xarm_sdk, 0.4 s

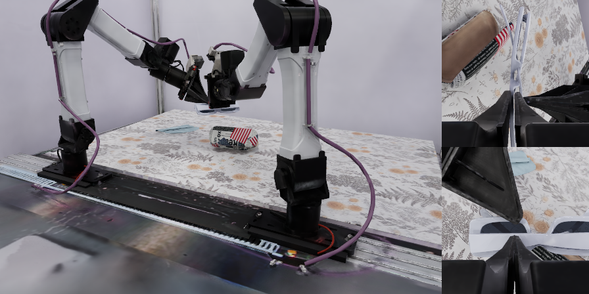R 329 72 163, 62 76 -20, 77 -64 0, 0. L 357 104 163, 44 -79 -43, -36 -59 73, 4. Camera -578 -427 383, 84 43 -33, 46 -89 0
right.set_servo_cartesian([329.5, 71.8, 162.5, 179.6, -78.6, 50.9])
right.set_gripper_position(0)
left.set_servo_cartesian([357.4, 104.4, 162.5, 120.6, -32.6, 11.3])
left.set_gripper_position(41)

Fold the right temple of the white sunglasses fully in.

right.set_servo_cartesian([313.8, 50.4, 178.7, 178.6, -76.6, 53.3])
right.set_gripper_position(2)
left.set_servo_cartesian([352.8, 100.9, 165.6, 119.3, -32.1, 10.1])
left.set_gripper_position(0)
